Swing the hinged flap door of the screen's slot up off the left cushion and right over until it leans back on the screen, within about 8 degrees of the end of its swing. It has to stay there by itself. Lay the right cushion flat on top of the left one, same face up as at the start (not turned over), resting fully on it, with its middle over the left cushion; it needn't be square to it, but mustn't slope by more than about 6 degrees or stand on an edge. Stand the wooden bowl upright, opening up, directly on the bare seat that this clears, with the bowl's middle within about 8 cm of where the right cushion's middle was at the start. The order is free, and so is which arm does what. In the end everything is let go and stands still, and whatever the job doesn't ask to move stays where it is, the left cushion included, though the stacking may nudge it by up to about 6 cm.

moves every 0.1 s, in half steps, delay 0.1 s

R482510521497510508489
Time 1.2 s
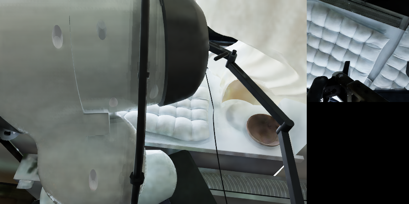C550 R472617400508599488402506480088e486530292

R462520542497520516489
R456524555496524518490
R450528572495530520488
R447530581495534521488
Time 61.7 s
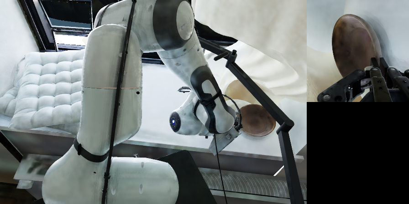C550 R592703387582549528453587484008e496565357

R497504497
hold
hold
hold
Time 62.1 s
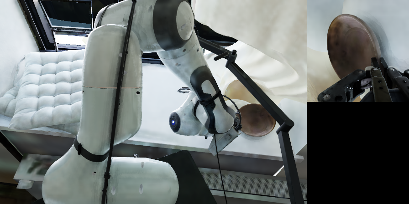C550 R592703387582550528453587484008e496565358

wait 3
R493486495
R484474492
R472468488
R463462485
R457458485
R464458488
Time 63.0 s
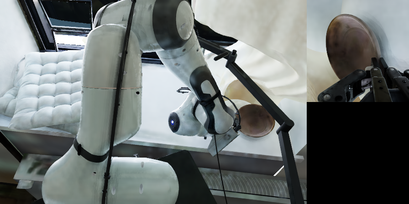C550 R589703386581551527452586484007e495564357

R467454491
R473452493
R475450493
R477450492500502494493
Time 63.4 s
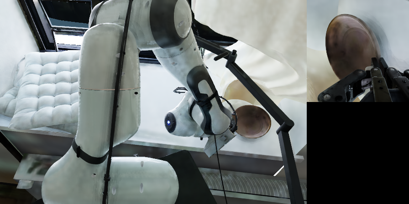C550 R585703385580552528450585483007e494562356

R477450492501502492493
R479450493501500492493
R485452495501500492493
R491452497501500492493
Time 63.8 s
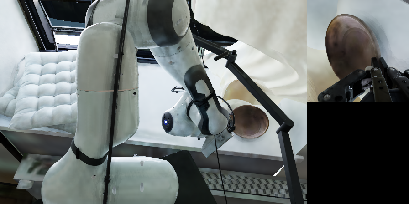C550 R583702384580553528449585484007e493561355

R494454498501500492493
R496456499499500489493
R496456499499500491493
R496458499499500491493
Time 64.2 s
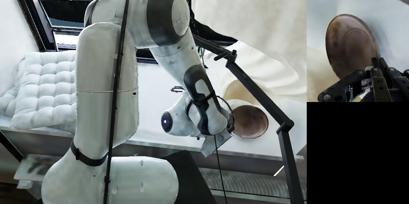C550 R583701384580553527450585483007e492559353

R496460501501500492493
R496470501503500492493
R498482499
R500492500
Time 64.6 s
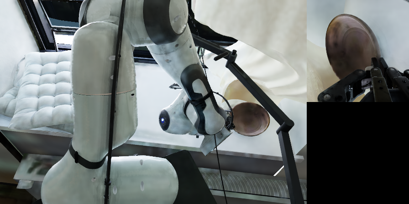C550 R582696384582550527453587484007e491557351

hold
R504504501
R503504503
R503506503
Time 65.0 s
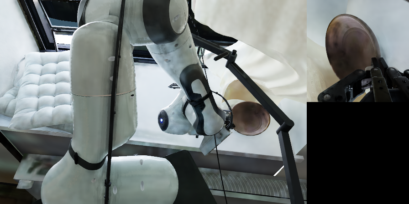C550 R582696384582549528453587484007e491556351

R503506503
R503506503
R503506503
R503506503
R503506503
R475502512499498502493
R446498522499496504493
R431496527497494503493
R414492529496492505493
R404486526498492506493
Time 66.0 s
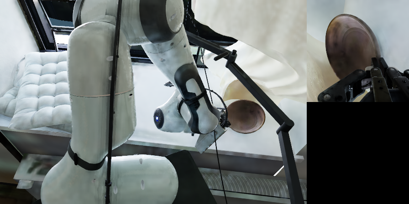C550 R575697388582550529453587483007e488555350

R411482520498492506493
R407478519498492506493
R407476519498492506493
R414474515498494506493
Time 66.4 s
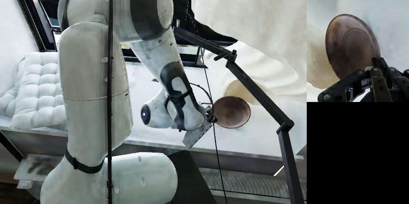C550 R562696392579552531452585480007e483553348

R411474518499492504493
R407474519499492504493
R414474517499492504493
R411476520498490506493
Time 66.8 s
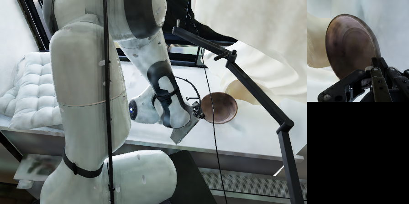C550 R550695397577554533451584477007e480550345

R411476524498488506493
R418478522498488506493
R416480528497484508493
R414484534495478509493
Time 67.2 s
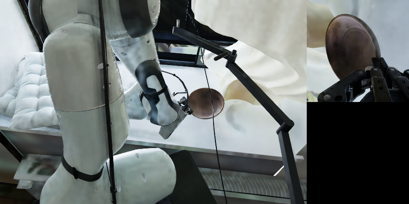C550 R538693401574556537451583474007e477548342

R421486532494478511493
R417492539491474514493
R416494547488468517493
R426496548490468516493
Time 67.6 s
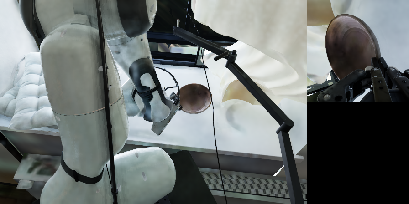C550 R527693407567560543451580465007e476546340

R425496557490462518493
R427500559487460519493
R436500552488464517493
R446508547490470516493
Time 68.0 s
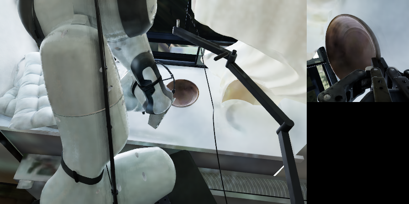C550 R517694415555567550453574453007e476546340

R455516539492474512493
R461524533492476512493
R471524522492482510493
R480530514493488508493
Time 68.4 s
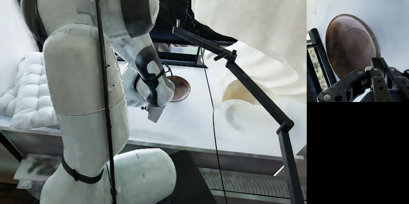C550 R512695420547570554456572446007e477547341

R487532508495494507493
R487534506497496508493
R490528505497496508493
R492526506499496508493
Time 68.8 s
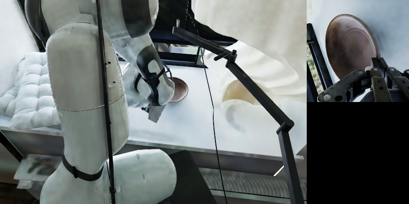C550 R511698420546571554457571444007e476549344

R492524506499498508493
R492526504499498508493
R492526504500498506493
R492520506500498506493
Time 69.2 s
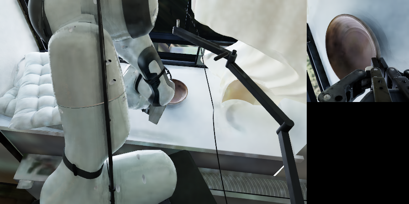C550 R511701420545571553457570443007e476550346

R492514506500498506493
R492512504500498506493
R492512504500498506493
R493512502500498506494
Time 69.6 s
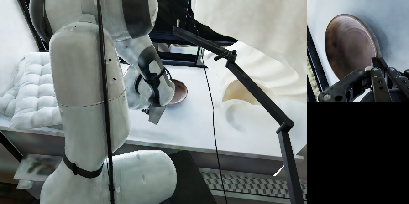C550 R511701420545571554457570443007e476551346

R493512502500498506494
R494512500
R494512500
R494512498
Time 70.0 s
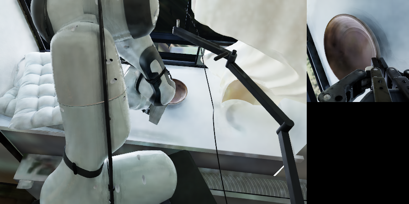C550 R511701421544571555456570444007e477551347

R494510498
R494510498
R497510497
R497508497
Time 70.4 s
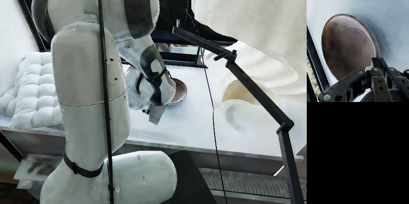C550 R511702421544572555455570444007e477551347

R497508497
R499506497
R499506497
R499504497
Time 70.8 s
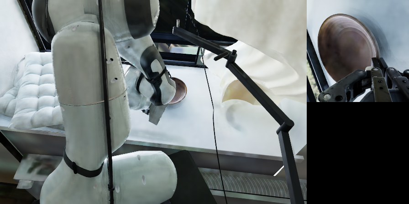C550 R510702421543572554455569443006e477552347

hold
hold
hold
R501500498500500500534
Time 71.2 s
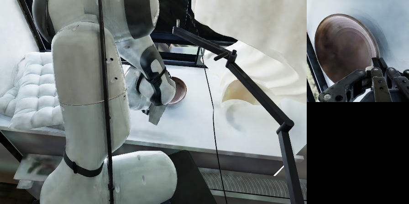C550 R510703421543572554455569443006e477552347

R501500498500500500535
R503500499500500500532
R502496501500500500522
R500494500500500500512
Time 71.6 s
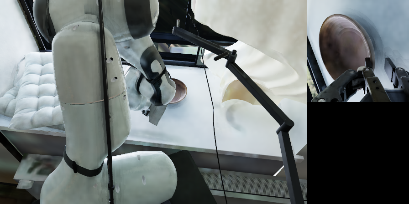C550 R510704421543573554455569443037e477552348

R500492500
R499492502
R499492502
R499492502
R500492500
R500492500
R500492500
R500492500
R501494498
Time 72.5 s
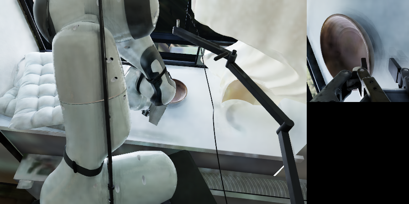C550 R510703421543573554455569443040e477552348

R501496496
R491482482
R483466471
R474444459
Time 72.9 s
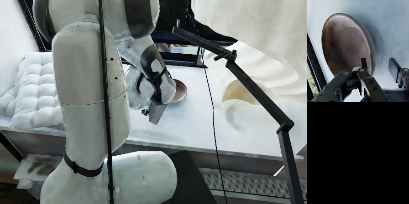C550 R509702421542573554455569443040e477550345

R468426453
R471400456
R476382458
R483368462
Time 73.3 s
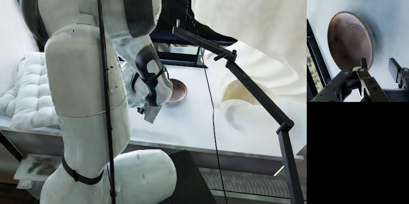C550 R505691417542573554455569443040e479543335

R485360463
R490398467
R493438470
R498476474
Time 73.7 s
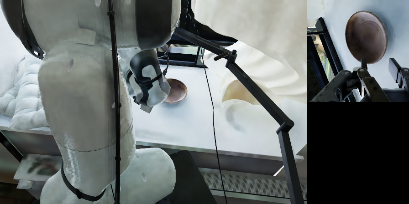C550 R503674414542572555455569444040e483535320

R500498481
R502506488
R503506492
R503504497
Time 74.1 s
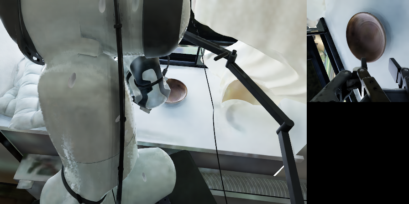C550 R503673412542573554455568443040e485533316

R504502499
R504500501
R506500502
R504500501
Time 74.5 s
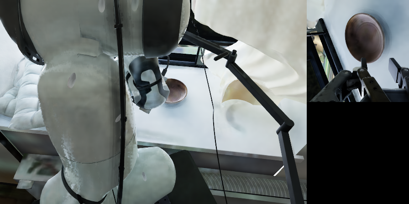C550 R503673412542573554455568443040e485533316

hold
hold
hold
hold
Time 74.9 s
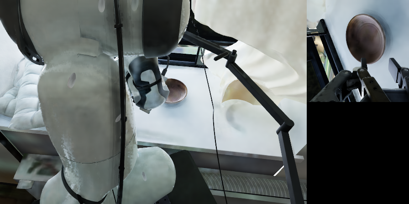C550 R503673412543573554455569443040e485533316

hold
hold
hold
hold
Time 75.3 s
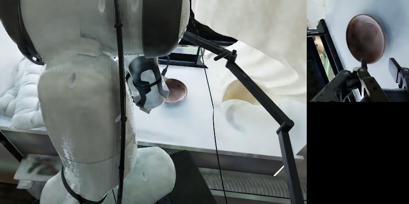C550 R503673412543573554455569443040e485533316

hold
hold
hold
hold
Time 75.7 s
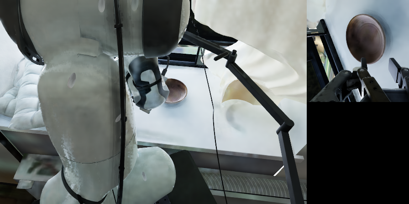C550 R503673412543573554455569443040e485533316

hold
hold
hold
hold
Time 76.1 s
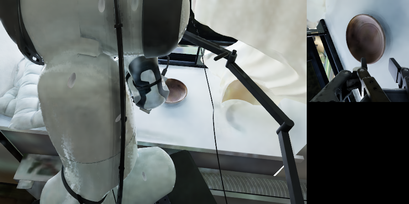C550 R503673412543573554455569443040e485533316

done
